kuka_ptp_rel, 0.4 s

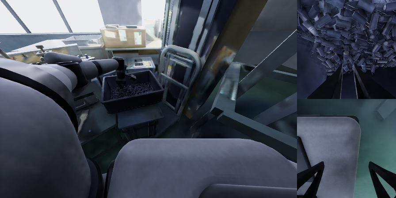R joints 56 20 3 -134 2 75 -1, 153 -199 -261, 0 1 -100, 0 -100 -1, 89. L joints -67 31 -63 -62 -15 30 -80, 603 272 88, -4 15 -99, -99 -16 2, 21. Torso joints 280. Base. Camera 63 60 505, 70 -1 -72, 0 -100 1

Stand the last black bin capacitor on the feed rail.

L: PTP_REL {A1 1.32, A2 -0.94, A3 -1.05, A4 1.00, A5 -2.33, A6 -1.14, A7 1.95}
L: GRIP(22.1)
